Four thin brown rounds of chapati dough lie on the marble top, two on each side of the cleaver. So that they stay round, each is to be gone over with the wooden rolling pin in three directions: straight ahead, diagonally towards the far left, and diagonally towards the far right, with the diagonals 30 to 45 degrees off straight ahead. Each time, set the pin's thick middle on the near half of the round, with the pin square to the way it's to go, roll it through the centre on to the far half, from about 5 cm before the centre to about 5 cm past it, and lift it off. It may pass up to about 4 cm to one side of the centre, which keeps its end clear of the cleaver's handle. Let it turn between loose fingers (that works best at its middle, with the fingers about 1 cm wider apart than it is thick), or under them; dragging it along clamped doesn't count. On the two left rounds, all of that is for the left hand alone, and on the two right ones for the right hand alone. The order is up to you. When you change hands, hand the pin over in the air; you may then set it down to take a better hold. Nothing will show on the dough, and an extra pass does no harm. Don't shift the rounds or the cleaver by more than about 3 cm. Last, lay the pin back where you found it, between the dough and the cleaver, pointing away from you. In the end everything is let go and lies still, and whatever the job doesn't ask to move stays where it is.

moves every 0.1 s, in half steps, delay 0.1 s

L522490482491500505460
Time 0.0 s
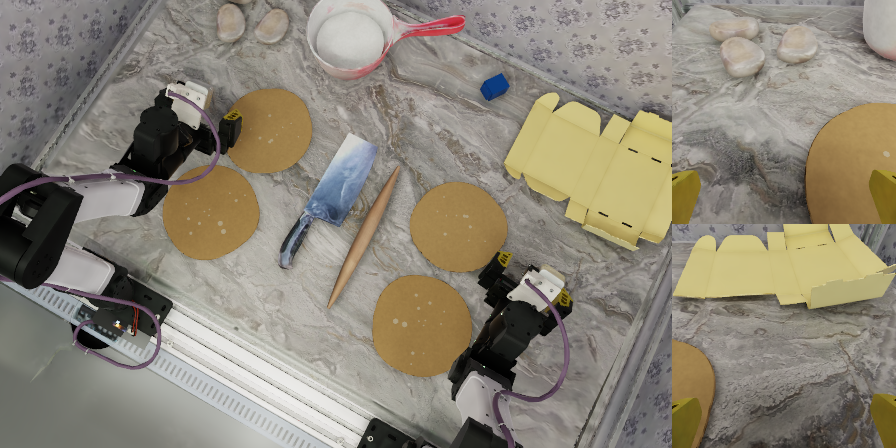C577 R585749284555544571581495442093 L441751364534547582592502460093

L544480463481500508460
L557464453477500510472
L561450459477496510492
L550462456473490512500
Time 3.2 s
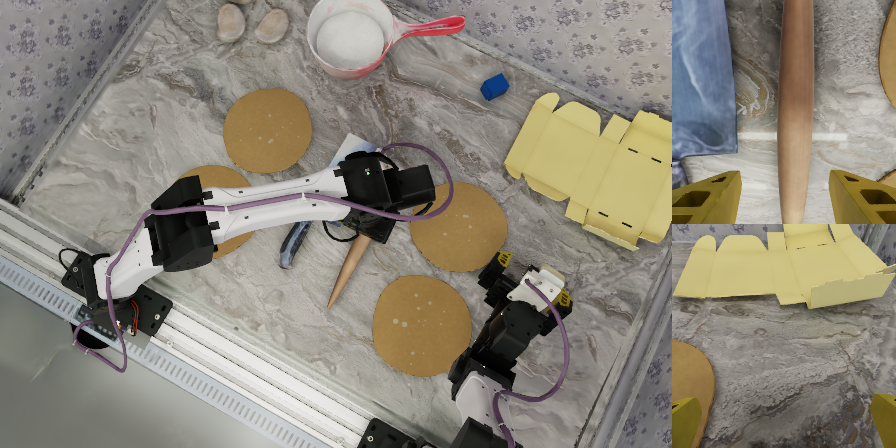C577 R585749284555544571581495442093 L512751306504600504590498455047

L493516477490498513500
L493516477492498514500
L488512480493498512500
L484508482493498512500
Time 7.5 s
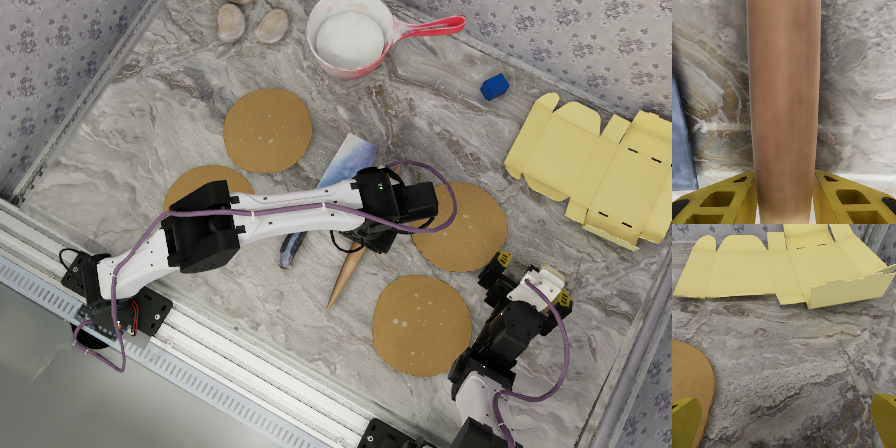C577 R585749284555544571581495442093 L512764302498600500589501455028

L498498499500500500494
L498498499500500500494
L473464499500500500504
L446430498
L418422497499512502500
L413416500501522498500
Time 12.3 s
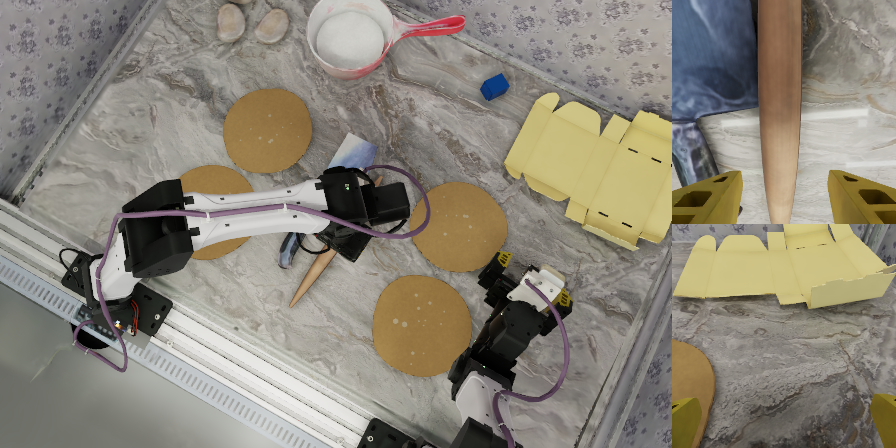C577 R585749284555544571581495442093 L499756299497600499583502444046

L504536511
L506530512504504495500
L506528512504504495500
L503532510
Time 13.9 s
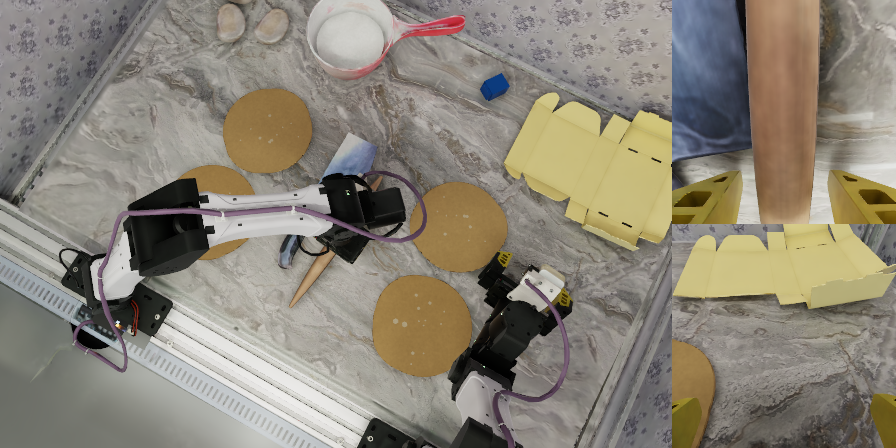C577 R585749284555544571581495442093 L499764300498600500582502443046

hold
hold
hold
L498498499499500502474
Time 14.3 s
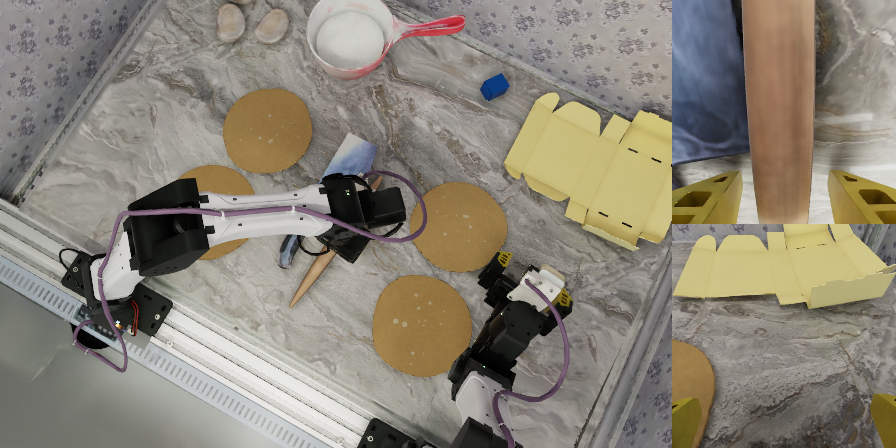C577 R585749284555544571581495442093 L500764300499600500582501442046

L498498499499500502474
L498498499499500502486
L498498499499500502494
L498498499499500502494
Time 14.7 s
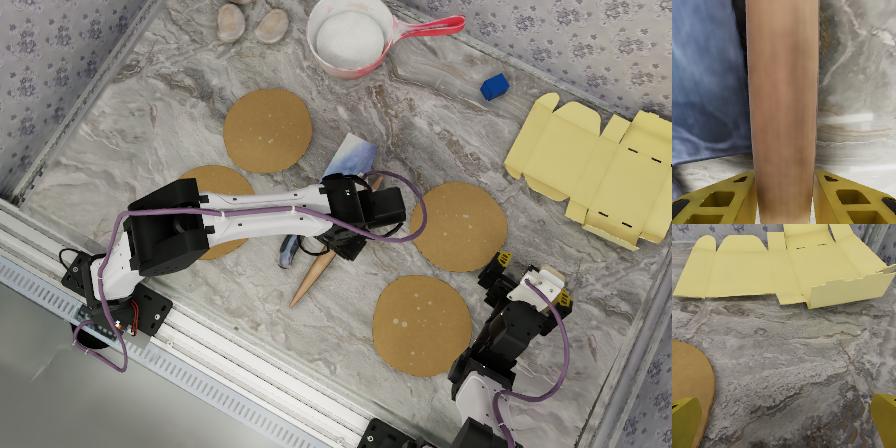C577 R585749284555544571581495442093 L500764300499600500582501442028

L498498499499500502494
L498498499499500502504
hold
L496456499
L493414499
L471386498498506499500
L447374496500514497500
L415394494500524497500
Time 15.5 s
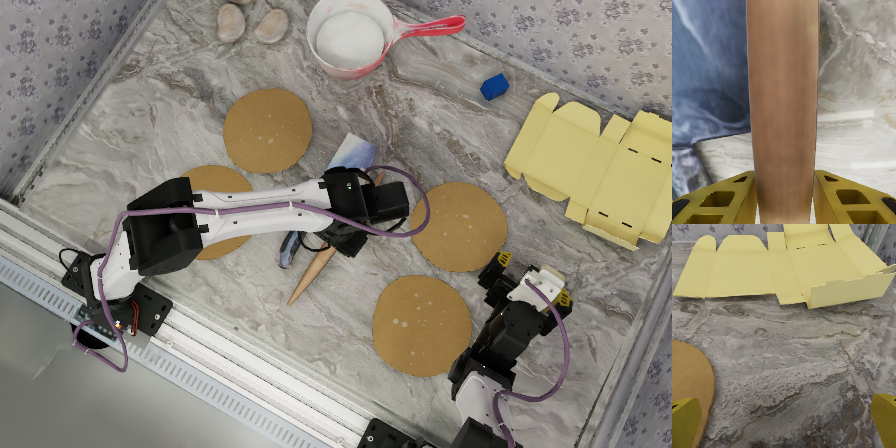C577 R585749284555544571581495442093 L497756301496600500581503441028

L402412492499532494500
L405442491500534497500
L409468492500536497500
L415480494499538494500
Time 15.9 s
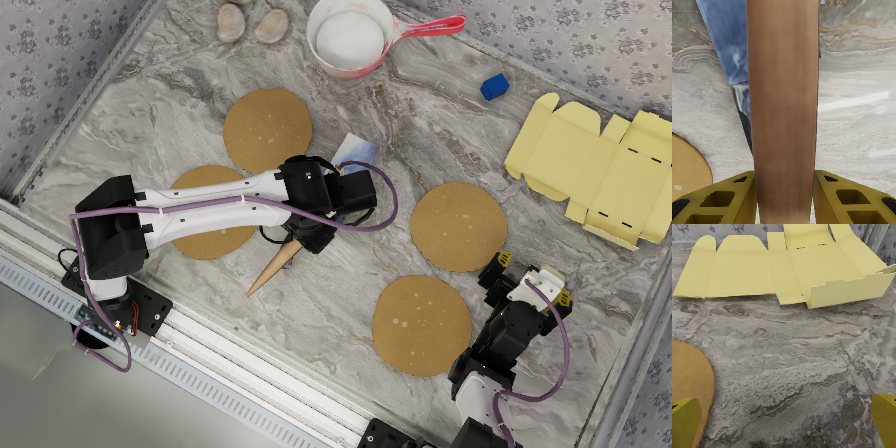C577 R585749284555544571581495442093 L483748300494600499571503430028

L422482495502536491500
L434482499502538484500
L440486501503540480500
L445490502504538482500
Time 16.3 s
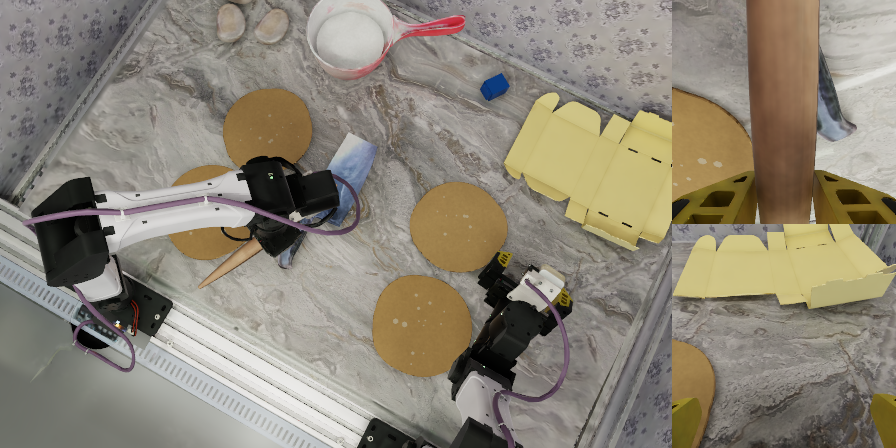C577 R585749284555544571581495442093 L467749299491600498559503419028

L442496503504538482500
L442500503504540482500
L443504501504538482500
L445506502504540482500
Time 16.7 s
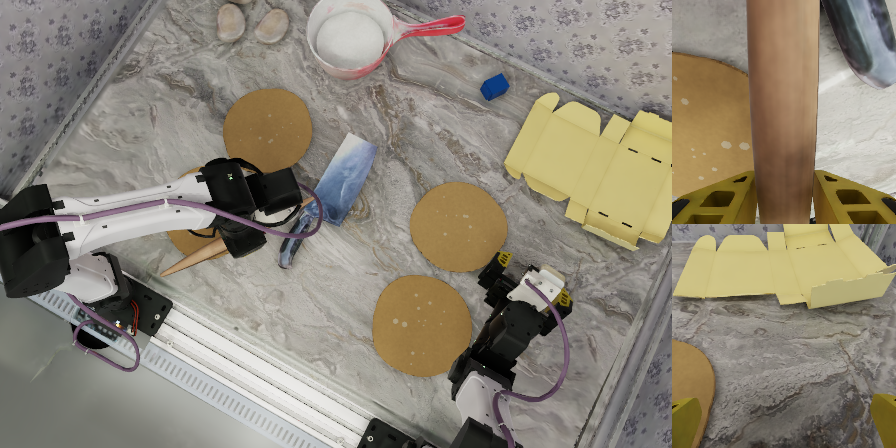C577 R585749284555544571581495442093 L455750299491600497546502411028

L443510504505542481500
L446512504505540484500
L452516503505534484500
L462518503505526484500
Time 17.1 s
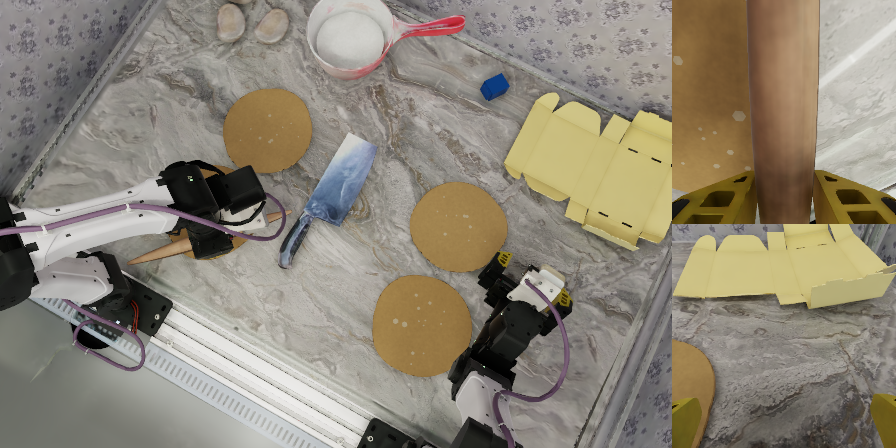C577 R585749284555544571581495442093 L443754299492600497531500405028

L466520504507520485500
L475516506507516485500
L487510507507514485500
L499512507507510485500
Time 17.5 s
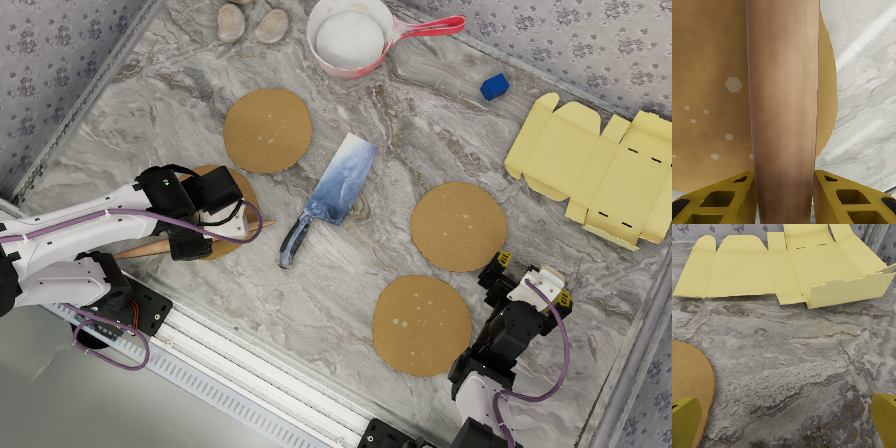C577 R585749284555544571581495442093 L435757298493600497523498403028

L509516507507508485500
L513516506508504486500
L515516507508502486500
L515516507507502488500
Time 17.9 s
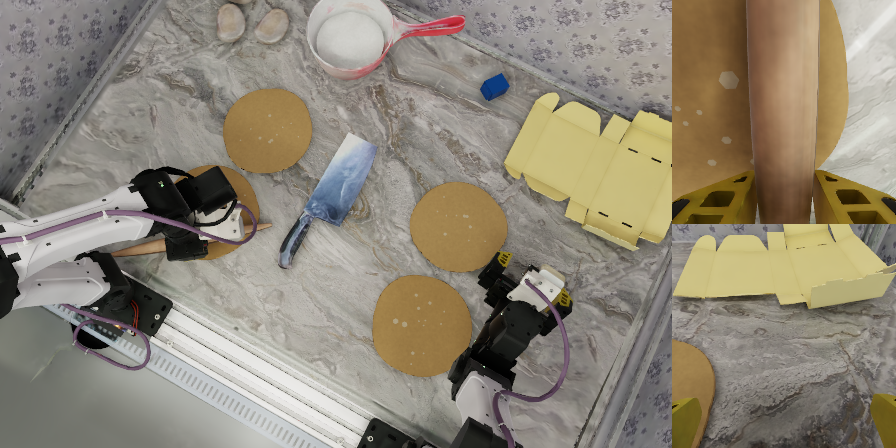C577 R585749284555544571581495442093 L433760299494600497520498402028

L516516505507502488500
L515516504506502489500
L513512506505502491500
L512508504505502491500
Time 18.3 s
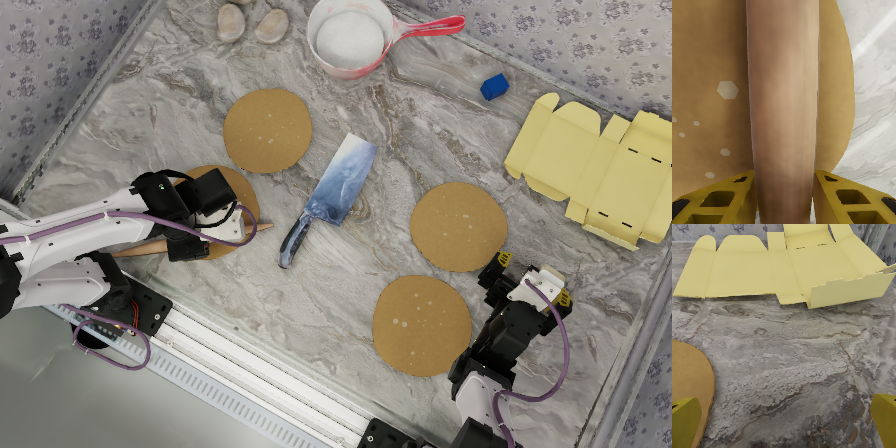C577 R585749284555544571581495442093 L434762299495600498520499402028

L513506503505502491500
L510504503505500491500
L509504502503500492500
L509504502503500492500
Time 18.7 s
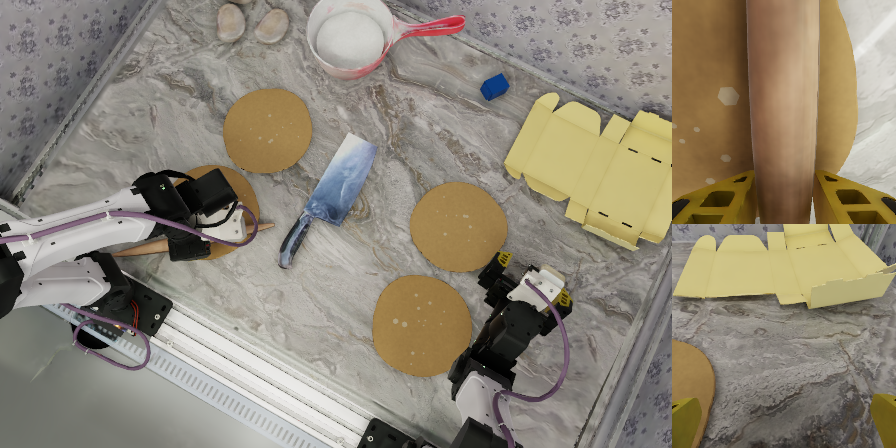C577 R585749284555544571581495442093 L434763299496600499520500402028

L509500502503500492500
L509498502502500494500
L507498501502500494500
L507498501
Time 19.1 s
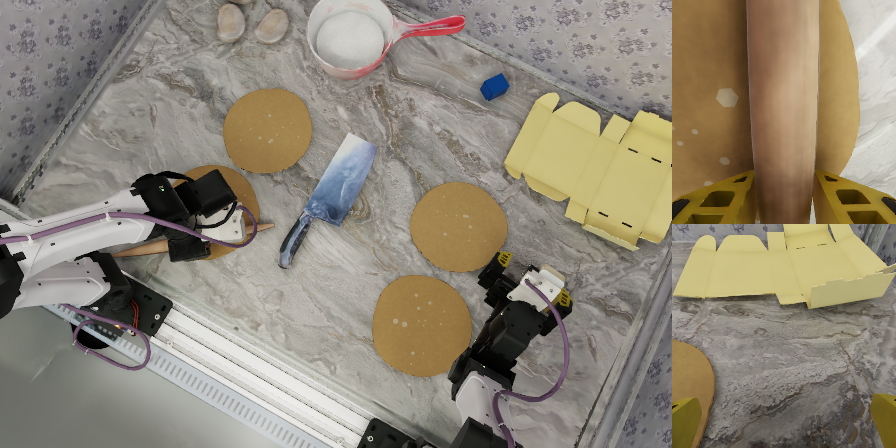C577 R585749284555544571581495442093 L434763299497600499520500402028

L504498501
L504498501
L504498501
L504498501
L503498500
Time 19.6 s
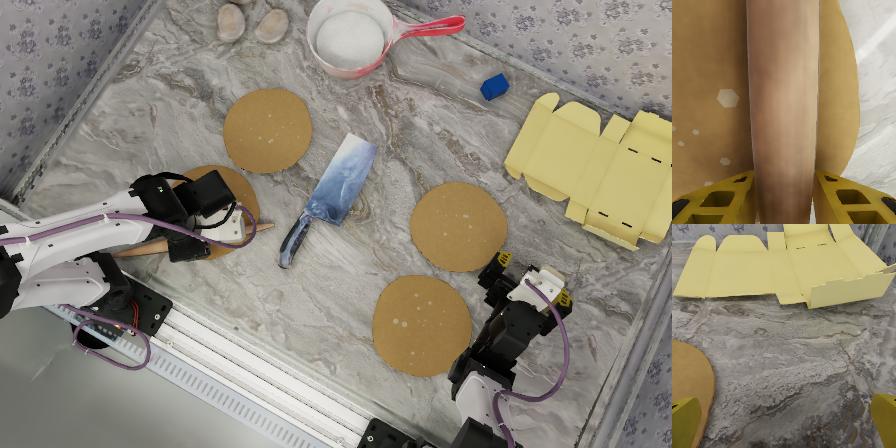C577 R585749284555544571581495442093 L435763300498600500520501402028

hold
L498498496
L497500495
L497500495
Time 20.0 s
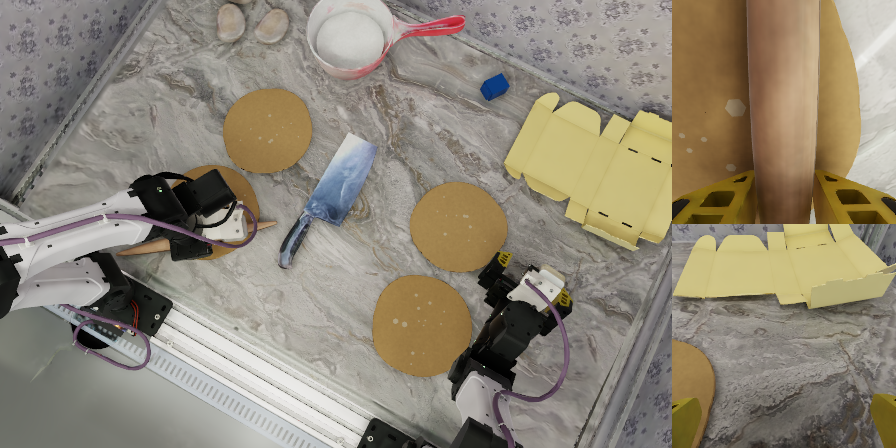C577 R585749284555544571581495442093 L436763300500600501520501402028

L497500495
L495500496
L497500498
L497500498
L497500498
L497500498
L493500502500504503514
L492502507500508503512
L488502529500508503507
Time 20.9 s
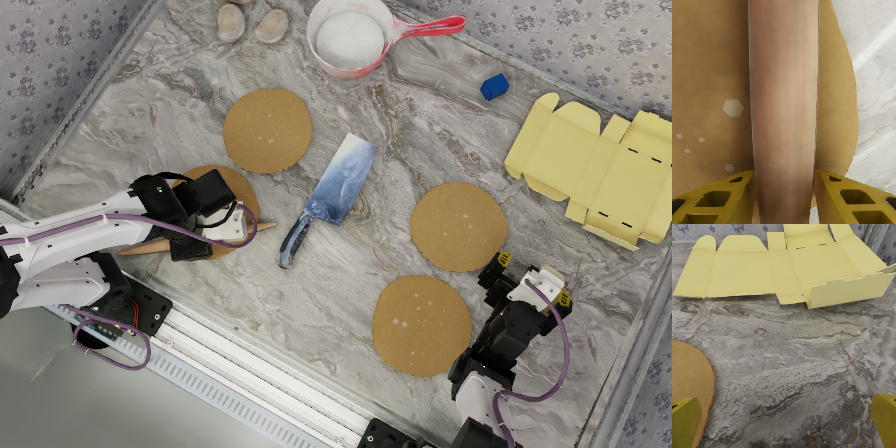C577 R585749284555544571581495442093 L435763300500600501519501402035

L484502549499506502500
L483502570
L488500587502508501500
L499496583503510500500
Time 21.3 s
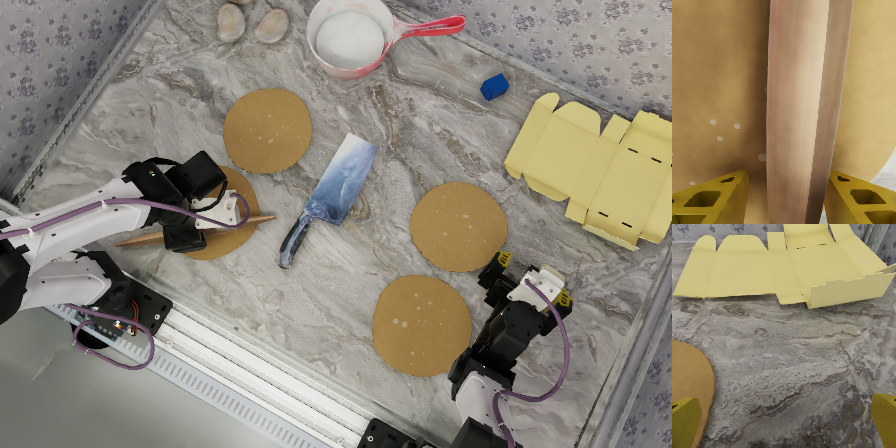C577 R585749284555544571581495442093 L432764306499600498521498402039

L501496580506512499500
L503496571507512498500
L501498567507510498500
L502500562507508498500
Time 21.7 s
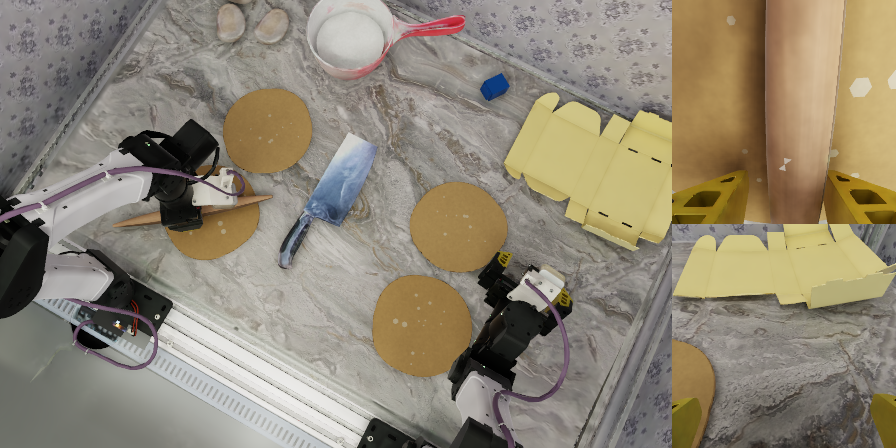C577 R585749284555544571581495442093 L430763315498600497519497402039

L505500558508506499500
L505500552508506499500
L506502548508502499500
L504502547508500499500
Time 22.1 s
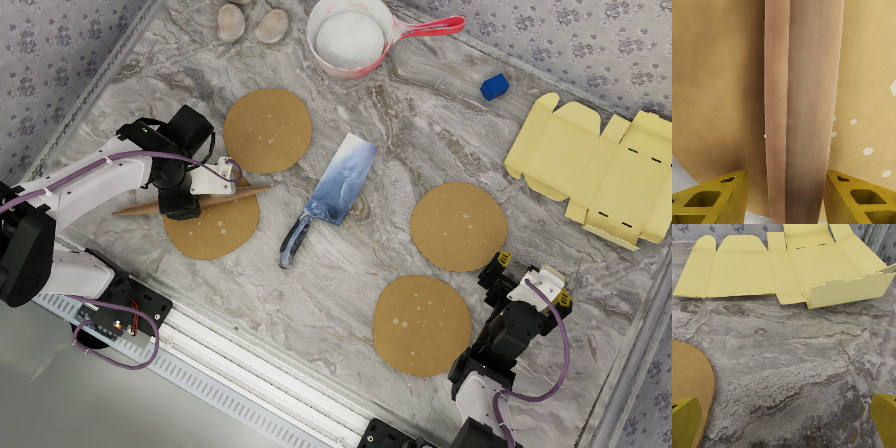C577 R585749284555544571581495442093 L429763319499600497518497402039

L504504547508498499500
L504504549508498499500
L504504547508498499500
L506504541508498499500
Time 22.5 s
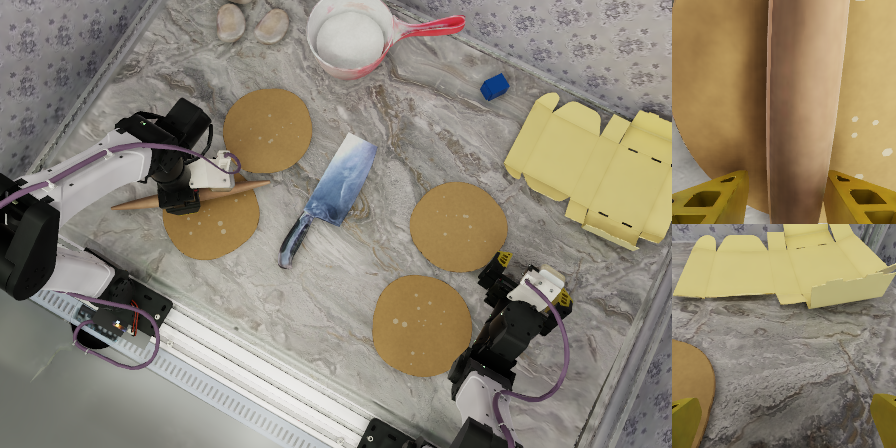C577 R585749284555544571581495442093 L429764322499600496519496402039

L507502533508500499500
L507502531507500501500
L507502531507500501500
L507502531507500501500
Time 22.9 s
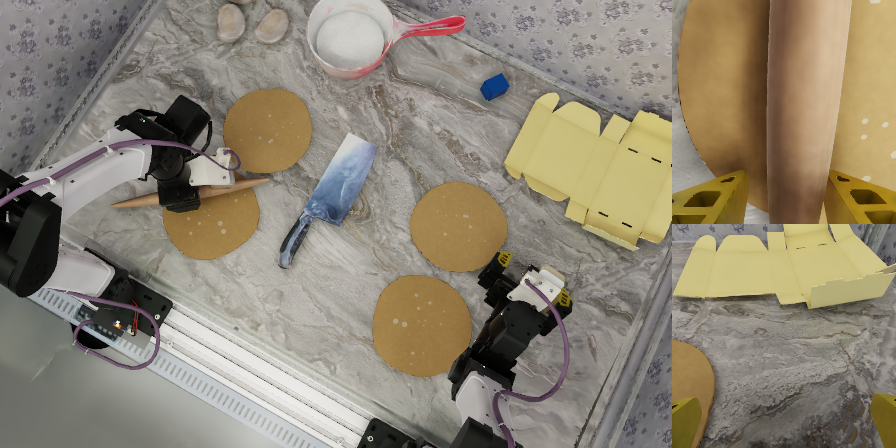C577 R585749284555544571581495442093 L429764323499600496520497402039

L505502527508500499500
L502500520507500501500
L500500510
L499500504
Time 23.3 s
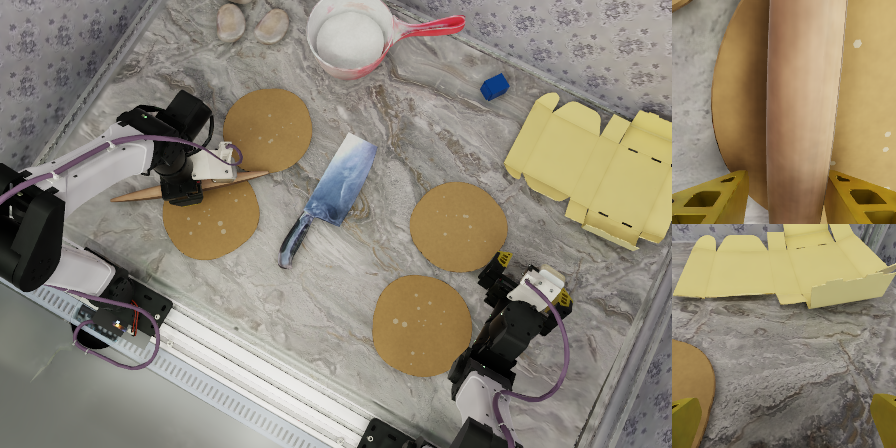C577 R585749284555544571581495442093 L430764326500600499520499402039

hold
hold
L500500500500502500482
L500500500500502500482
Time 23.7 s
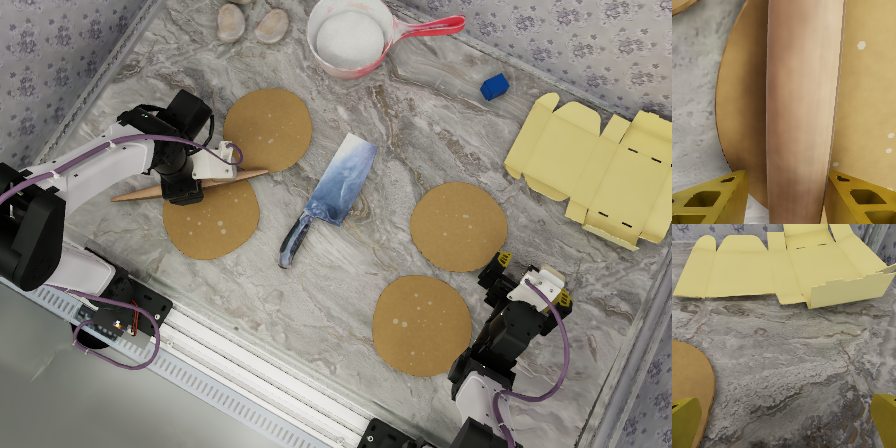C577 R585749284555544571581495442093 L430764327500600500520500402035

L500500500500500500490
L500500500500500500494
L500500500500500500494
L500500500500500500494
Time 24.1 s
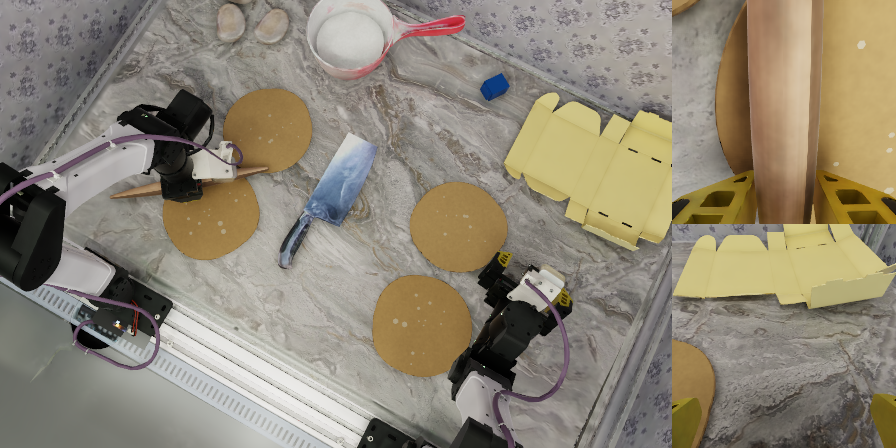C577 R585749284555544571581495442093 L430764327500600500519500402028

L498480486500514500504
L497460475500528500500
L496454453500542500500
L493452434500550500500
L490468416496554502500
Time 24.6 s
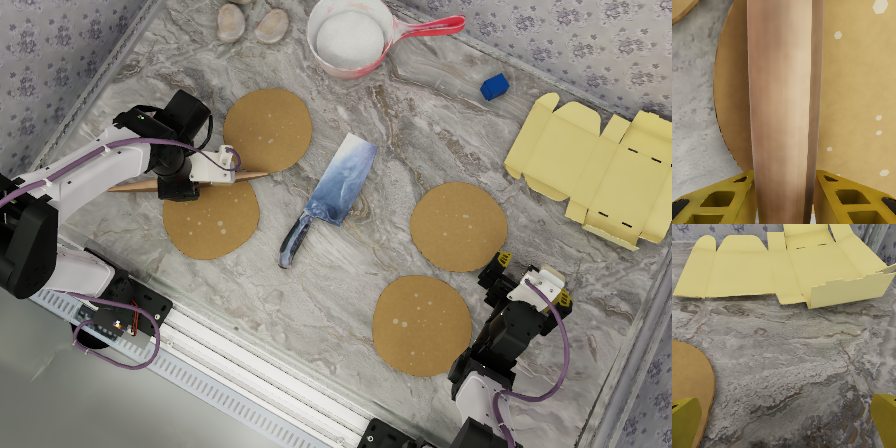C577 R585749284555544571581495442093 L431759325501600504504504400028

L480490403491554505500
L471510398488552509500
L472516407488546509500
L475514422489540507500
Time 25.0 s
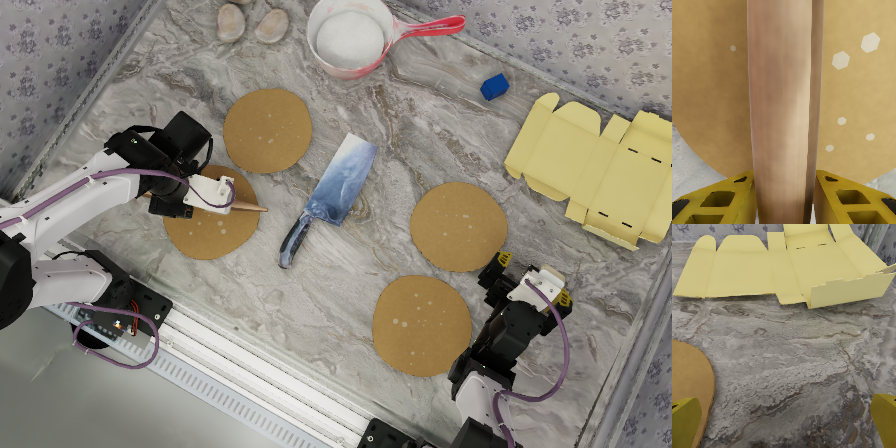C577 R585749284555544571581495442093 L430758315502600504479504402028

L478518437492532507500
L478522447492524507500
L477522454493520505500
L483520464495516503500
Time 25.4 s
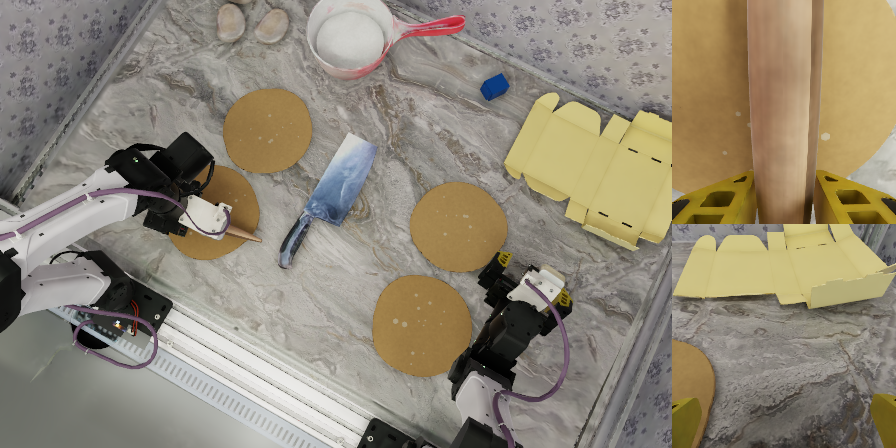C577 R585749284555544571581495442093 L429760310500600502466502406028

L486518469497516500500
L491518473498516499500
L491518473498514499500
L494514475498512499500
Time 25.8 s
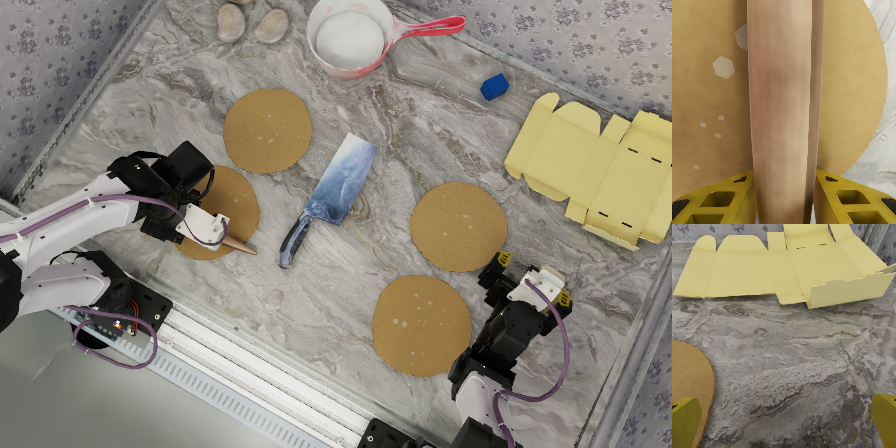C577 R585749284555544571581495442093 L428762307499600501460500409028

L493508479498508499500
L494506482
L492504484
L492504484
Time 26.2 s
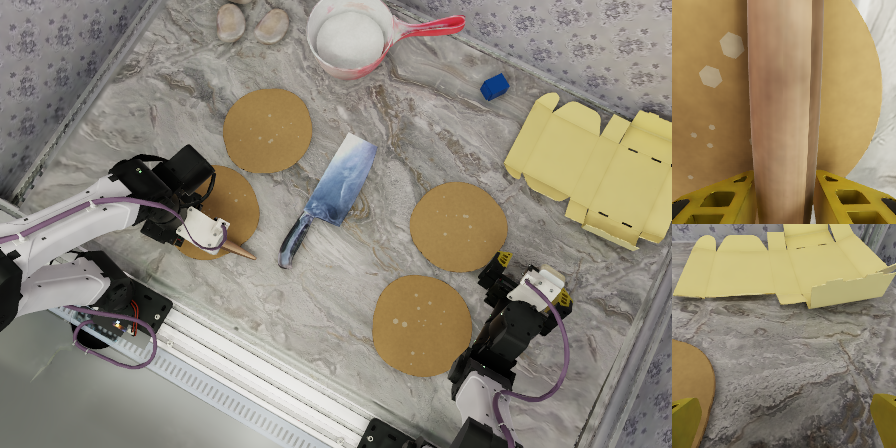C577 R585749284555544571581495442093 L428763306499600501457500409028

L491504483
L492504484
L494504488
L499502492
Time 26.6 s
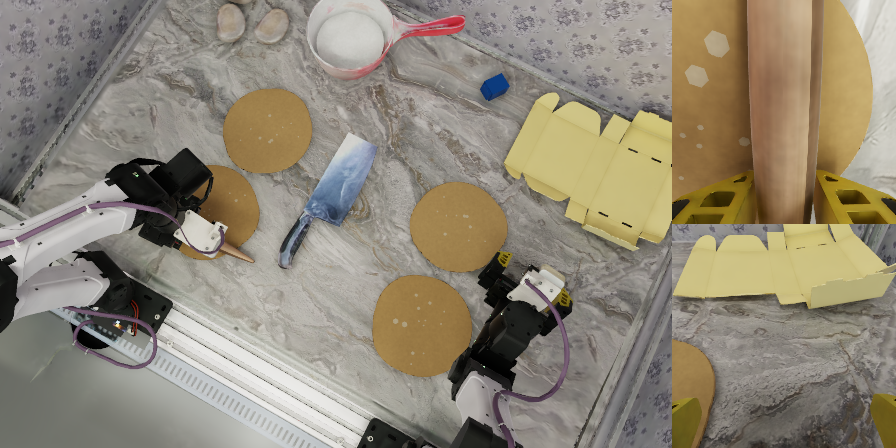C577 R585749284555544571581495442093 L427763305499600501457501410028

L499500494
L499500494
L498500496
L498500496
L498500496
L498500496
L498500496
L498500496
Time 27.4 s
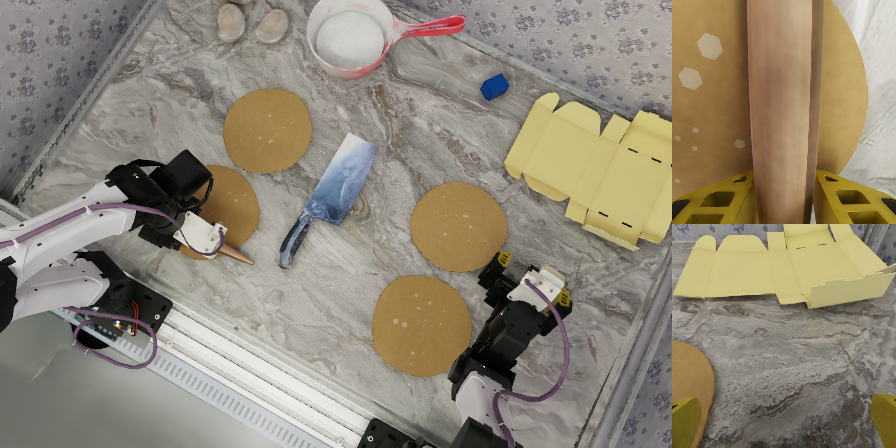C577 R585749284555544571581495442093 L427764305500600501456501410028

hold
hold
hold
L504494511500500500514
L510488526501500498512
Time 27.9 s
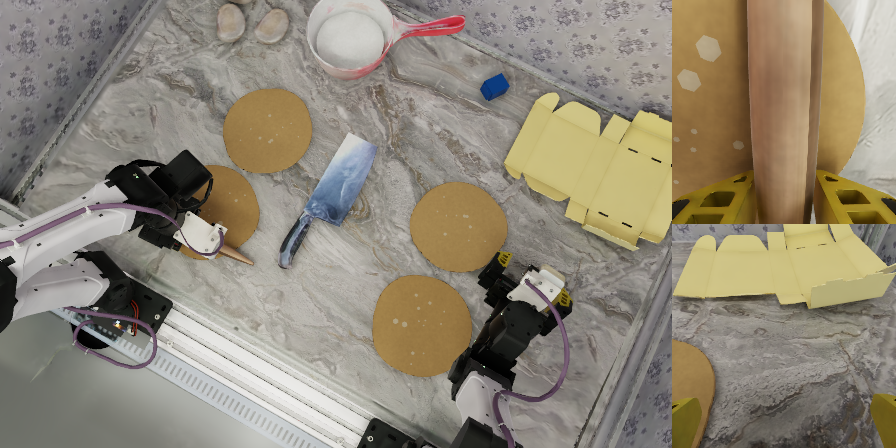C577 R585749284555544571581495442093 L427764304500600500456500410029

L520488546501500498508
L529490563
L541494581
L546496590
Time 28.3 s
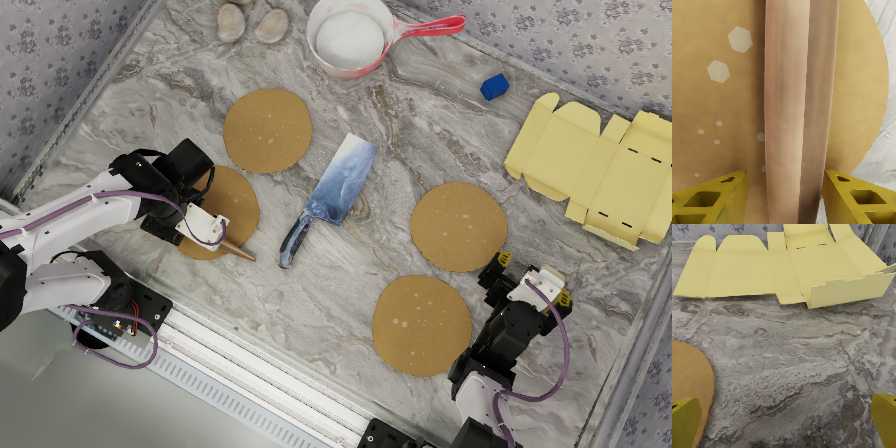C577 R585749284555544571581495442093 L428763308498600498456498410039

L548496591507500495500
L544496586509500495500
L540498575509502495500
L535500566509502495500
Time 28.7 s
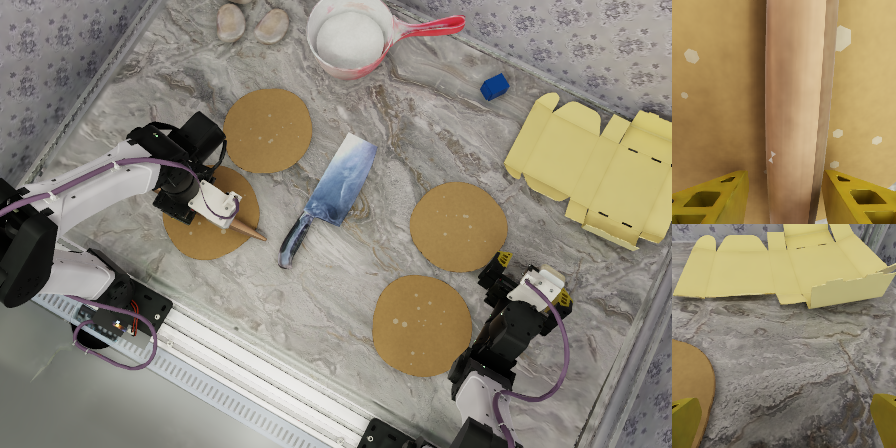C577 R585749284555544571581495442093 L433762319498600497456497410039

L531500560508500496500
L527500557508500496500
L526500554508500496500
L523502549508500496500
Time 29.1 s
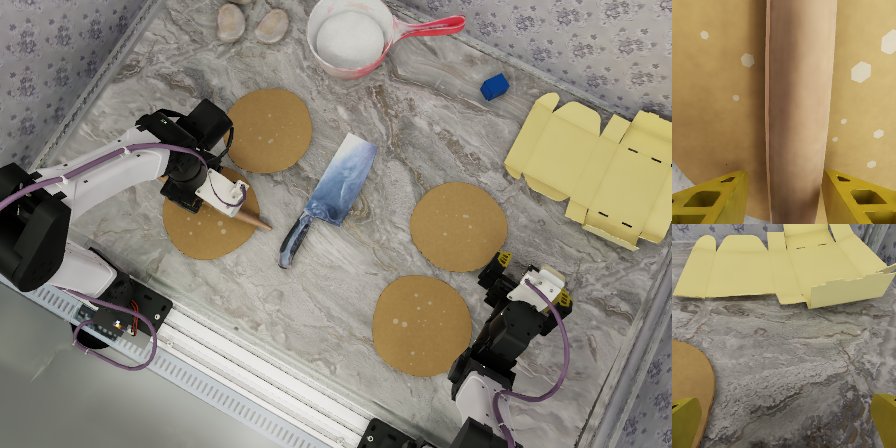C577 R585749284555544571581495442093 L436762323498600497456497410039

L523502546508500496500
L523506541507500498500
L528506539505502497500
L526506535505502497500
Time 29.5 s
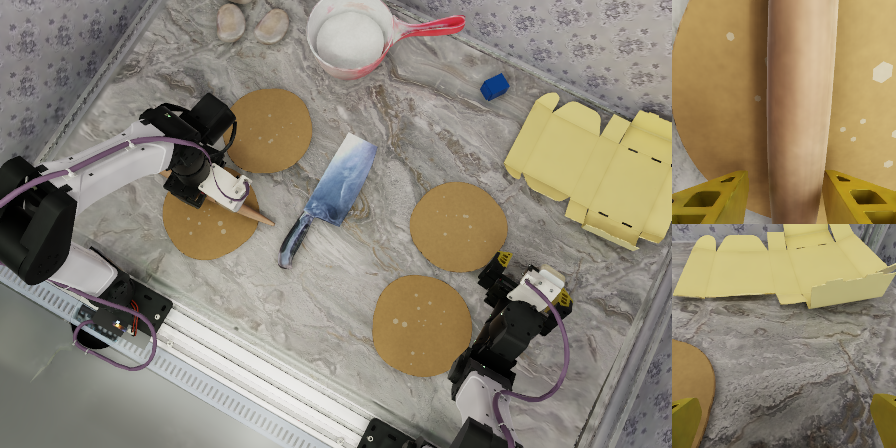C577 R585749284555544571581495442093 L437762325498600497455496411039

L522504533508500496500
L521504529508500496500
L519504528508500496500
L518504529508500496500
